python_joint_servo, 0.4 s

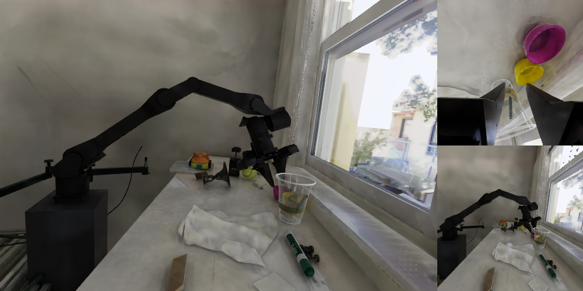R joints -2 141 130 -60 24 -99, 548 -89 73, 28 -41 -87, 96 11 26, 30. Camera 217 -619 248, 27 95 -14, 96 -26 8
arm.servo_j([-0.032, 2.468, 2.264, -1.039, 0.419, -1.721])
arm.gripper.move(0.030)

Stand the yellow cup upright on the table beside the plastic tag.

arm.servo_j([-0.074, 2.506, 2.276, -0.986, 0.395, -1.842])
arm.gripper.move(0.031)
